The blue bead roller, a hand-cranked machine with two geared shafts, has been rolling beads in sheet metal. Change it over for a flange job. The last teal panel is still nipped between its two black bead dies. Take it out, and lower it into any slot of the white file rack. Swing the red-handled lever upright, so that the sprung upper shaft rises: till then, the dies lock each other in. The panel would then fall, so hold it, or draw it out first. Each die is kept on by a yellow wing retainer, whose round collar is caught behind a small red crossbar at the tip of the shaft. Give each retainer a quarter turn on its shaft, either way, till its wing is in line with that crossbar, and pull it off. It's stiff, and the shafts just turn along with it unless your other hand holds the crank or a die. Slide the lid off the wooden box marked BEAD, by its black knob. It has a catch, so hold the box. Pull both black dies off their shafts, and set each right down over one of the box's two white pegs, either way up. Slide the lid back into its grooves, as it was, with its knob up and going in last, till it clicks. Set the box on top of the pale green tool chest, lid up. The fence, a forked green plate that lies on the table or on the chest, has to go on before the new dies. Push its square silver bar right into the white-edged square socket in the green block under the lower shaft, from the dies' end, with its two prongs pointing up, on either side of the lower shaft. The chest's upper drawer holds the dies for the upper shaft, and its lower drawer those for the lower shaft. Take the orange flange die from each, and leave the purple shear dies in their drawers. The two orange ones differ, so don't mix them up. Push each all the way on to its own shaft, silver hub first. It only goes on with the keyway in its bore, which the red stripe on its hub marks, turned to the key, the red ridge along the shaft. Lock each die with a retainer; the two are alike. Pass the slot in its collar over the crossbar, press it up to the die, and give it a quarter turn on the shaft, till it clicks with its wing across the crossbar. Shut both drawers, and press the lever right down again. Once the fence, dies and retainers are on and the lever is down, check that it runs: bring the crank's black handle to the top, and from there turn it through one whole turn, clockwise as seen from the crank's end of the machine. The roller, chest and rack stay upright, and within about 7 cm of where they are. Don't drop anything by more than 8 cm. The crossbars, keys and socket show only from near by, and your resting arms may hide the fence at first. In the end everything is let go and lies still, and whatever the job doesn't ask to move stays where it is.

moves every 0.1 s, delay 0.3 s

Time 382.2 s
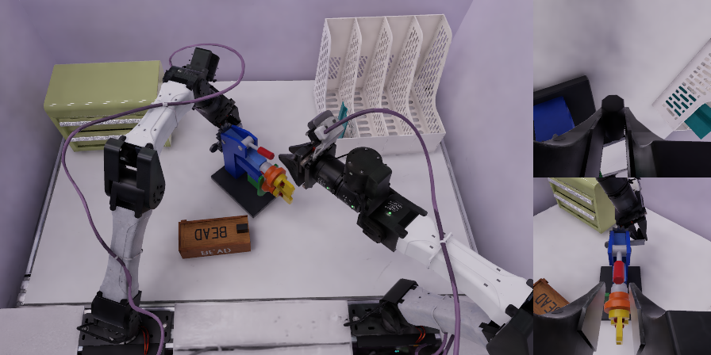C559 R515665360431511571572499570026 L484711416529588537562453563018

L494502503
L494501503
L494501503
L494501503
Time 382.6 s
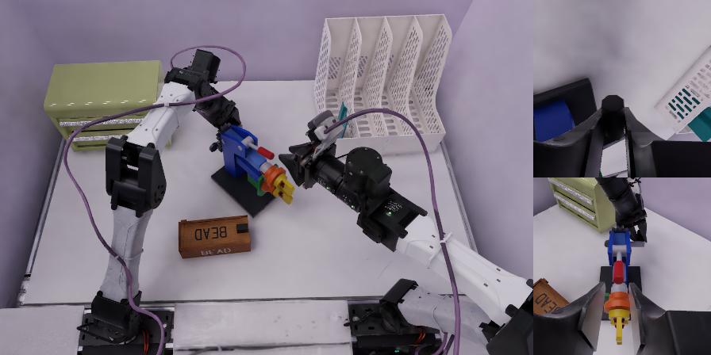C559 R515665360431511571572499570026 L484713416528589536563454563018

L494494503502499501490
L494487503504499500490
L493479501505498500504
L492472500507498500500
L489464498507498499500
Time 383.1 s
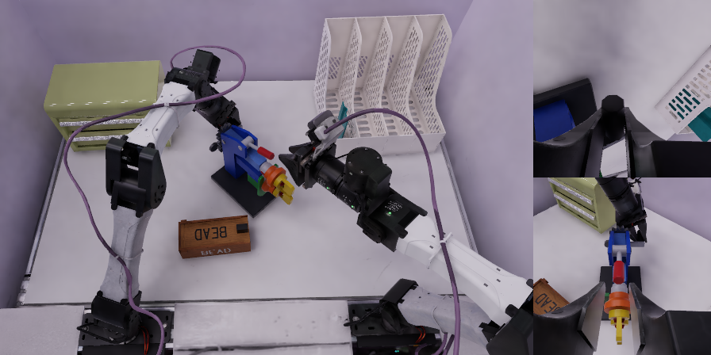C559 R515665360431511571572499570026 L484713416528589536563454563018

L486455495508497499500
L484449491508498499500
L481448487507499499500
L478455484506500500500
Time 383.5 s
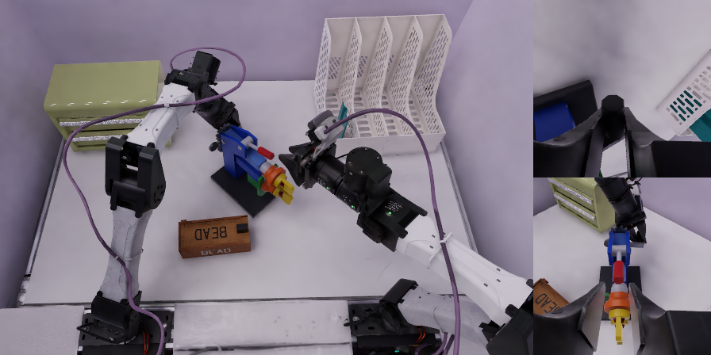C559 R515665360431511571572499570026 L484713416528589537562454563018

L477464482504500501500
L476473482
L475479481
L475485481502501501500
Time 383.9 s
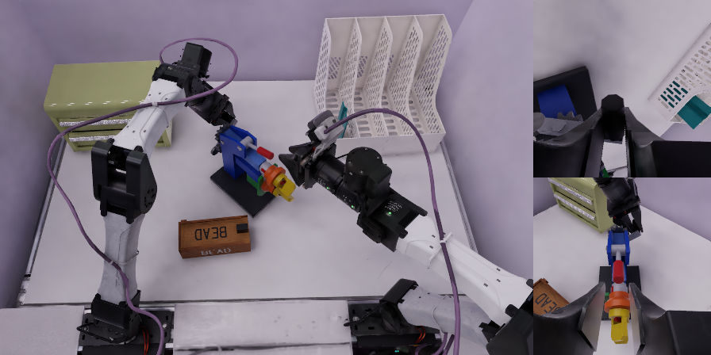C559 R515665360431511571572499570026 L480702413528587541561451562018

L475489481
L477495484
L479498486502502499500
L485498493503502499500
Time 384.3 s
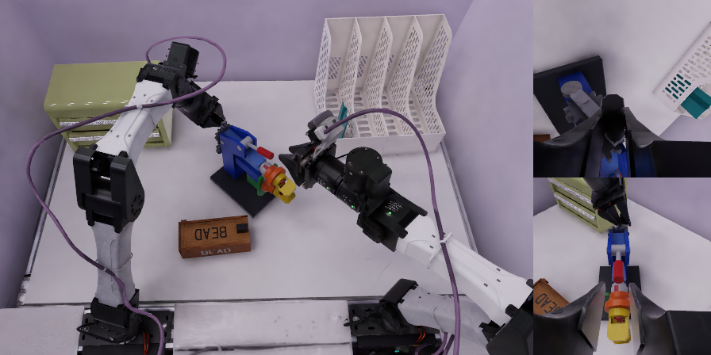C559 R515665360431511571572499570026 L474698406527587541561452563018

L491496500505502497500
L497492507507501497500
L501489510508501496500
L505485514510500495500
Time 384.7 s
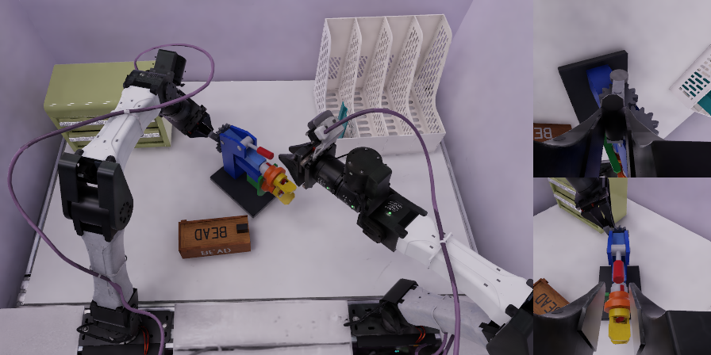C559 R515665360431511571572499570026 L467700399524590536563457565018

L506484514510500495500
L506484514510500495500
L506483515510500495500
L506483515510500495500
